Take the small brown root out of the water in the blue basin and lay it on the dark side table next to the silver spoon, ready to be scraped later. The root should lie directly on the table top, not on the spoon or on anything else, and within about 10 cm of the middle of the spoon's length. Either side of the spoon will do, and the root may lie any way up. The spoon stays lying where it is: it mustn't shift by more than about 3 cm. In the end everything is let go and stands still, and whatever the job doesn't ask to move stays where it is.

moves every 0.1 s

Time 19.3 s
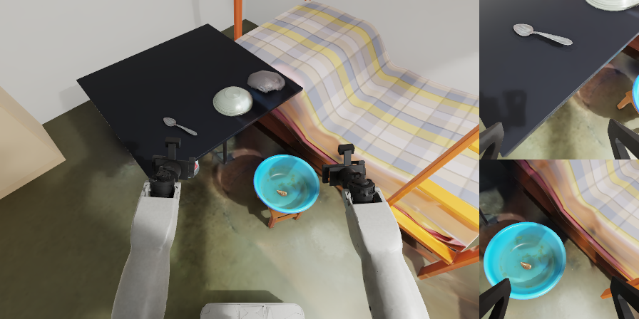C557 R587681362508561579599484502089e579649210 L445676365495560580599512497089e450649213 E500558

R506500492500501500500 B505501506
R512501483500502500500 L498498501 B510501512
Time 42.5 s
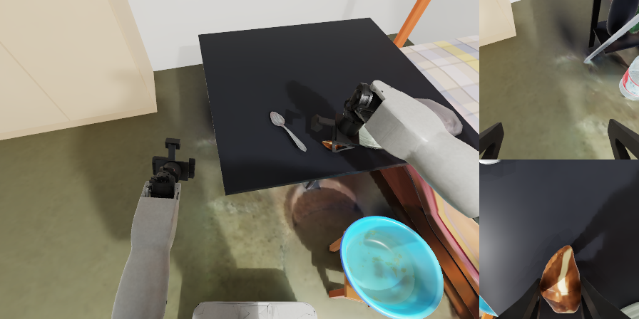C557 R575657366495600503519498598033e630608269 L444677365495560580599512497089e450649213 E500558

R418497588496489494490e410471599
R432490572497491494490e426471580
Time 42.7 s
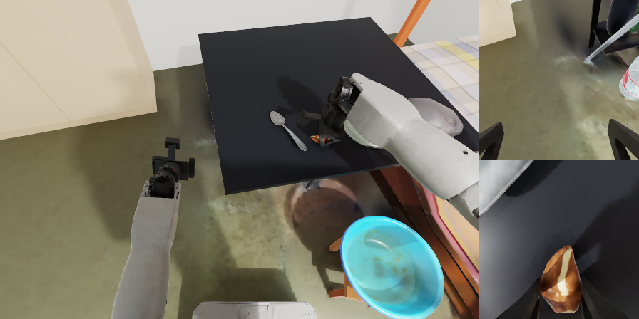C557 R567659374497600501516500599033e621606278 L444677365495560580599512497089e450649213 E500558

R448485557499493495490e442474561
R463484542500495497490e459479543
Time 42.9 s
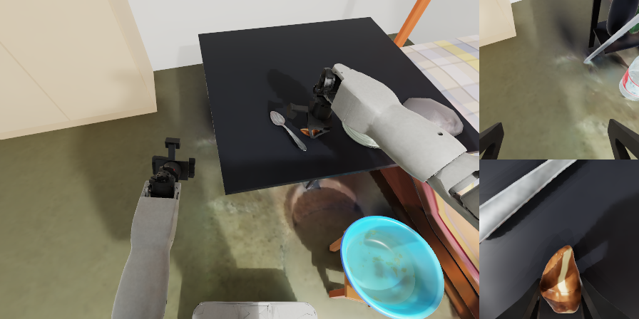C557 R560658382500600499512501599033e613603287 L444677365495560580599512497089e450649213 E500558

R477486525501497499490e476487525
R490491510
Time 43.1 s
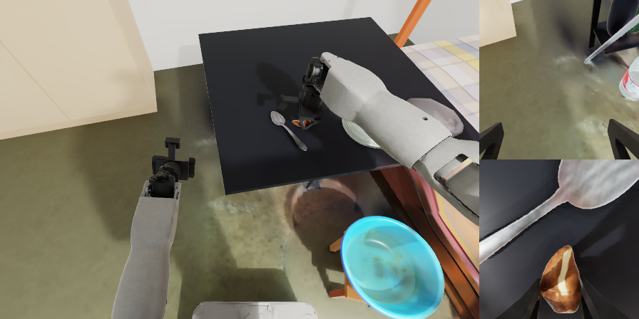C557 R554654387500600501510499599033e608600292 L444677365495560580599512497089e451649213 E500558

R502497503
R505504500
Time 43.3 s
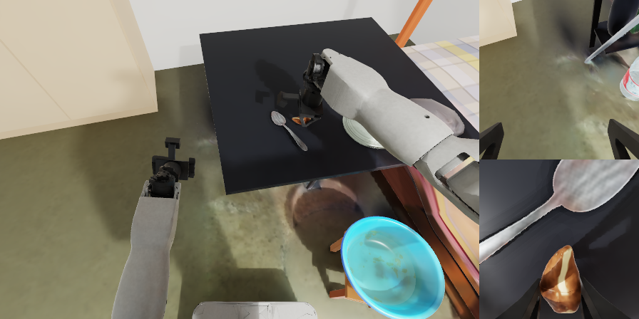C557 R555653387500600501510499599033e608599292 L444677365495560580599512497089e450649213 E500558

R503504499
R499502500
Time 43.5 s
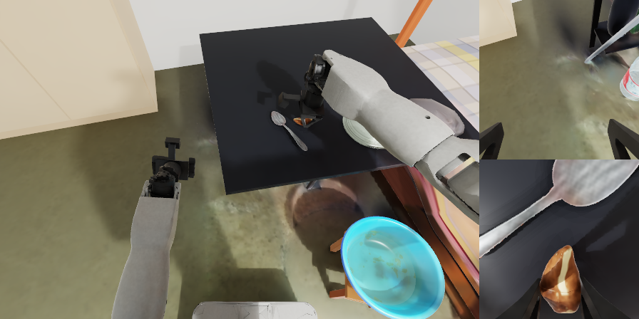C557 R556654387500600501511499599033e609600292 L444677365495560580599512497089e450649213 E500558

R498501500
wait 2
R499503500
R499506500
R499508500
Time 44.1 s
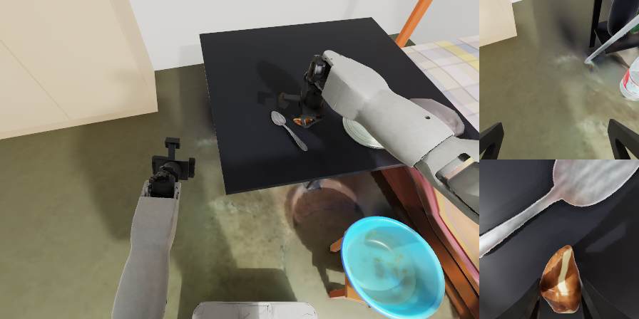C557 R556654387500600501510499599033e609600292 L444677365495560580599512497089e450649213 E500558

R500510500
R499510499e502498502
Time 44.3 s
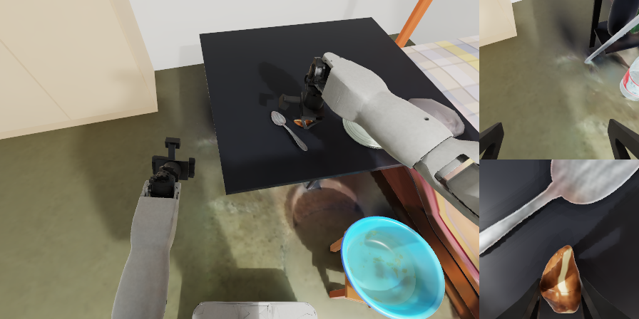C557 R556656387500600501510499599033e609600292 L444677365495560580599512497089e450649213 E500558

R498509499e502496502
R501506501
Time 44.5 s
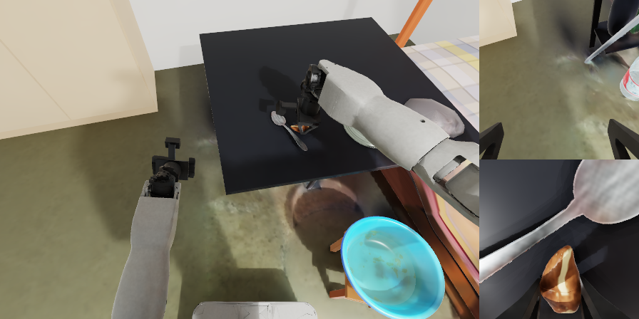C557 R554660385499600499509501600033e609600292 L444677365495560580599512497089e450649213 E500558

R500500500500500500490 B500500500
R500500500
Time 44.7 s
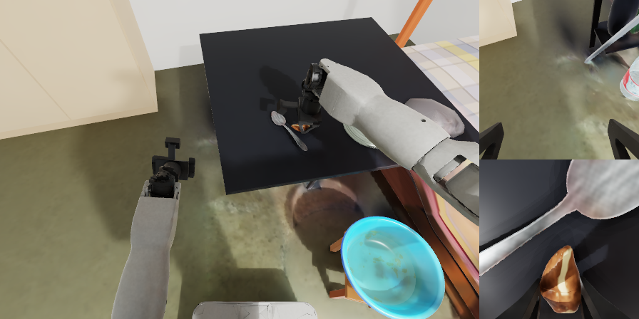C557 R555660385499600499510501600033e609600292 L444677365495560580599512497089e450649213 E500558

hold
hold
R500500501500500500522
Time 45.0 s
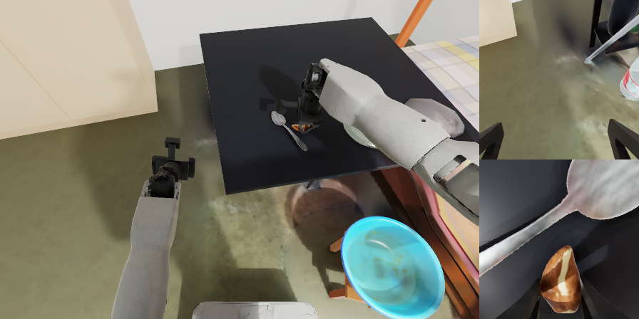C557 R555660385499600499510501600033e609600292 L444677365495560580599512497089e450649213 E500558

R500499501500500500522
R500498500500500500520
